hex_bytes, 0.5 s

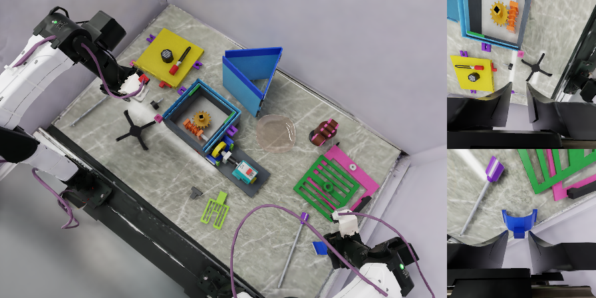R 350 811 -112, -9 97 25, 95 1 32, 48. L -272 660 335, 39 90 -19, -47 1 -88, 34. Camera 883, 0 97 25, 100 0 0

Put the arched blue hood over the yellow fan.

80D80C8007F2806802E1B8008008008008008009A1
